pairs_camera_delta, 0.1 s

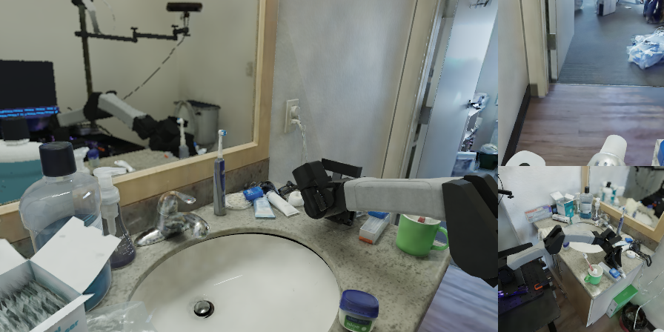R 261 129 809, 65 0 76, 74 23 -64, 34. Camera 396, 4 -94 -34

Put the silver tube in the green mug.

position x=-10 y=-20 z=+0 rotation rx=+4.2 ry=-1.2 rz=+2.1 grip=-5
